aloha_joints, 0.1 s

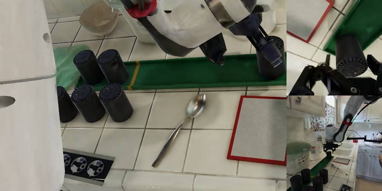R joints 0 42 -7 -107 -27 158 78, 666 -110 69, 17 -28 -94, 85 52 0, 76. Camera 0 -202 708, 60 39 -70, 24 -92 -31
[-0.008, 0.741, -0.122, -1.862, -0.473, 2.762, 1.361, 0.86]

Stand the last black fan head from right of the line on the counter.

[0.008, 0.768, -0.142, -1.833, -0.479, 2.772, 1.377, 0.39]
